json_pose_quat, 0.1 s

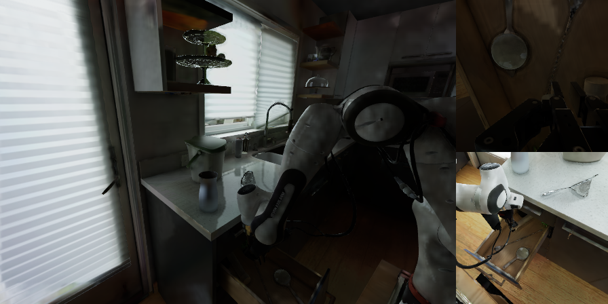R 445 127 -172, -9 -22 -97, 21 95 -23, 17. Camera 56 608 466, 76 -58 -28, -60 -80 2
{"arm": {"position": [0.445, 0.127, -0.172], "rotation": [0.034, -0.109, -0.987, 0.114], "gripper": 0.017}}

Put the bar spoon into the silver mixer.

{"arm": {"position": [0.444, 0.110, -0.200], "rotation": [0.014, -0.162, -0.984, 0.067], "gripper": 0.016}}
